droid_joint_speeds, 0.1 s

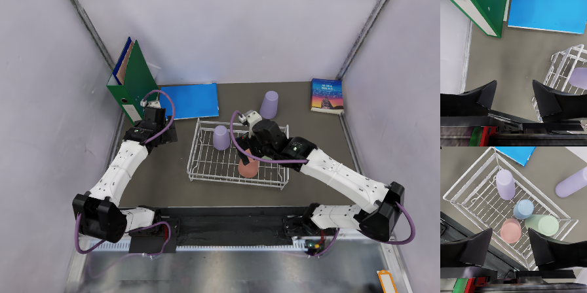R joints 49 70 64 -37 12 9, 244 -70 215, 62 42 -66, 57 -82 0, 86. L joints -14 71 62 -41 -21 -19, 315 282 182, 65 21 -73, 25 -97 -6, 86. Camera -163 8 944, 49 4 -87, 0 -100 -4

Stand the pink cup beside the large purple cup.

[0.00, -0.03, -0.38, 0.34, 0.02, -0.01, 0.00, 0.00, 0.00, 0.00, 0.00, 0.00, 0.00, 0.00]
